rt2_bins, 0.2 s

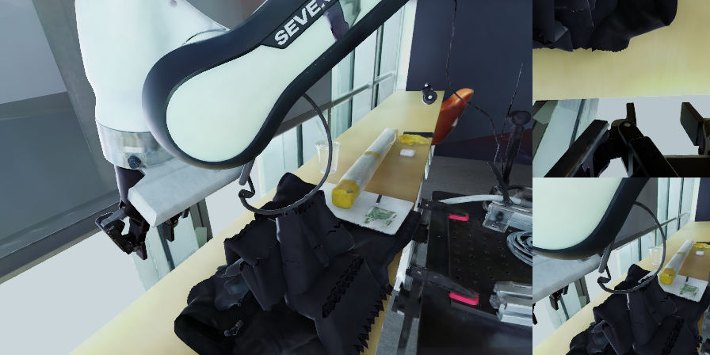R 696 414 191, 29 0 -96, 0 100 0, 47. Camera 341 578 444, 54 -73 -41, -82 -56 -9

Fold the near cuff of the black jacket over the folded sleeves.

0 131 124 118 137 128 99 139
